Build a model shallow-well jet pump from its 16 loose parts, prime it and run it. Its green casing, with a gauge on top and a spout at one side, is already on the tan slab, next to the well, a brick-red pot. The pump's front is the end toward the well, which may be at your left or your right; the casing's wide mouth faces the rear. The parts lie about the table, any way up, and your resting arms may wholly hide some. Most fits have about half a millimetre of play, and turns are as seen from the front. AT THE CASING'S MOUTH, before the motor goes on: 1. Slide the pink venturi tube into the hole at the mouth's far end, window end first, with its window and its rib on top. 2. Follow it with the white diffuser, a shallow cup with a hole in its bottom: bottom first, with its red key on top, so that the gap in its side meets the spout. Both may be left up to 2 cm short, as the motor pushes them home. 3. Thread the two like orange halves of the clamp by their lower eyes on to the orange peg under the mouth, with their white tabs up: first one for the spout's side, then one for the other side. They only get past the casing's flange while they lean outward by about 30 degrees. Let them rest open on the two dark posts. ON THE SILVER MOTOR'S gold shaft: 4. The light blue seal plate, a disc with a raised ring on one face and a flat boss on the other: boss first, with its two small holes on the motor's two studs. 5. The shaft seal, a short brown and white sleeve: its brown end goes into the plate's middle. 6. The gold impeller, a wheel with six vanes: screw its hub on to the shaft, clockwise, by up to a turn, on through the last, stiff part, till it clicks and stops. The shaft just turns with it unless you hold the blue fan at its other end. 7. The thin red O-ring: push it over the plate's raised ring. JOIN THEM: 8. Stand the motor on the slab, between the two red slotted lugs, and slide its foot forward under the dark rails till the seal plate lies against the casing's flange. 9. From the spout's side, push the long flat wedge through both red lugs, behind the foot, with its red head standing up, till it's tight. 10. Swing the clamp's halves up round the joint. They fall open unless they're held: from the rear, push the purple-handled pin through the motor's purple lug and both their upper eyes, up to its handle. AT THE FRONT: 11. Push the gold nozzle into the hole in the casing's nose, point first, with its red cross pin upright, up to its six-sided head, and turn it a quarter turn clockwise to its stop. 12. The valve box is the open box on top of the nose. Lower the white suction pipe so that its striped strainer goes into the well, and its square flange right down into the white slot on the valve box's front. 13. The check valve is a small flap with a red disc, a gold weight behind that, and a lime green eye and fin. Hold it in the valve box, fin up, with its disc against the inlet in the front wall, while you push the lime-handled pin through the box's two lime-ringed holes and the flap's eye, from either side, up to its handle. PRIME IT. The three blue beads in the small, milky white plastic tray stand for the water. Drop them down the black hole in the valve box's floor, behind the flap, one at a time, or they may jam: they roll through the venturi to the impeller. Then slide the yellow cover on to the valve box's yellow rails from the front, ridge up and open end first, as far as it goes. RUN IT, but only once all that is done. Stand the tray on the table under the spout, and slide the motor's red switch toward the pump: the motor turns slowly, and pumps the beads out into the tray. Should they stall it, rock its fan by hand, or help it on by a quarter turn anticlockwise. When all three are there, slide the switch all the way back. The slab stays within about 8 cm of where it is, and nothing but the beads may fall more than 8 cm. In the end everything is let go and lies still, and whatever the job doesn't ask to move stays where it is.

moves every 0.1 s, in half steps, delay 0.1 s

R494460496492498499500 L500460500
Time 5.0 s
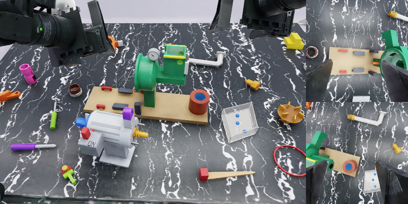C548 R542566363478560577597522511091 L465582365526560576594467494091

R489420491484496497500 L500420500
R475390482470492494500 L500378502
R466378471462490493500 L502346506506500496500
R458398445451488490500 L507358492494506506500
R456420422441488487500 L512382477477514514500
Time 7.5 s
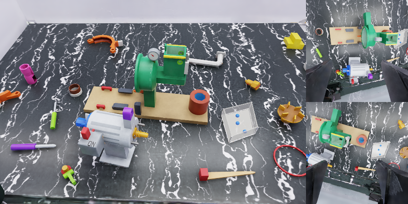C548 R533541355478583551598519510091 L472540357524582551597481485091

L504496498
L502496500
hold
hold
hold
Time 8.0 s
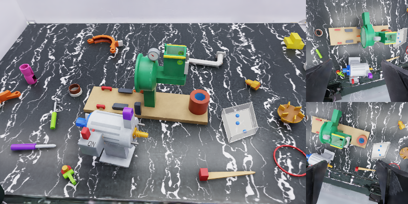C548 R533540355478583552598519511091 L473539357525582552597480484091

hold
R531500494504502496500 L470500498504496502500
R561500491509506493500 L440500495509492507500
R585500485511508491500 L416500491511490509500
R602494484517510489500 L399488488521486510500
R607492486521508486500 L396476490531486509500
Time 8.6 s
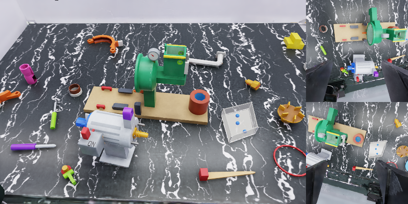C548 R539541353480582554598518509091 L466542355521584551598484486091

R595500489521506484500 L404478492533486511500
R597502494522506480500 L404482498533484515500
R594504497522508478500 L405484507533484515500
R594506499522508478500 L409490509529484516500
R572506504516506481500 L431490511523486514500
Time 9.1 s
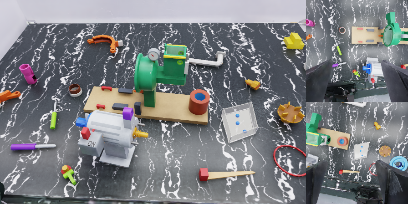C548 R556539349487575565599511506091 L449540351513577563599491491091

R562504505513506485500 L441488509521490512500
R554504508509508487500 L449490510519492510500
R554512506507510487500 L447496506515492507500
R550512502505510488500 L454492504513492507500
R544508499505508488500 L464490503514494505500
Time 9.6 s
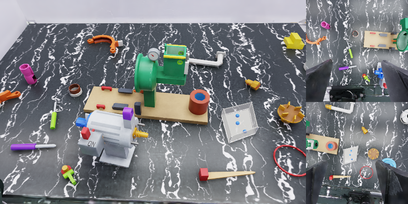C548 R565539348494570571600506503091 L439539351505572569600497495091

R540506501505508490500 L472494504512496503500
R538508503503508490500 L472498504510496503500
R536512503501508490500 L474496504510496503500
R536514503501508490500 L476494504510496503500
R534514501501508492500 L482496503510498501500
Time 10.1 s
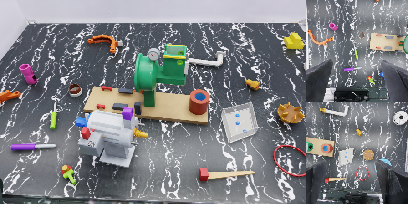C548 R570538348498568574600503500091 L434539351501570572600500498091

R528512500501506492500 L486496503508498501500
R524510502498506494500 L492496503508498499500
R518510505498504494500 L496496504508498499500
R518512505496504494500 L496496506508498499500
R518512505496504494500 L496496504506498498500
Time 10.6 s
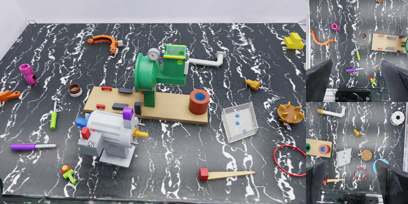C548 R571538347499567575600502499091 L432539351501569573600501498091

R518512505496504494500 L496494504506498498500
R516512505496504496500 L498496504
R510512505
R506510504
R502508504
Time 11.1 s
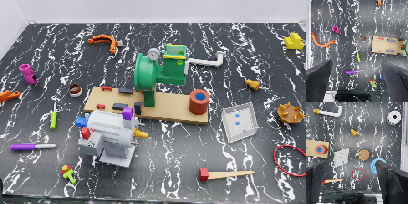C548 R574539347502567574600500497091 L432538352501566575600500499091

R500504504
hold
hold
hold
hold
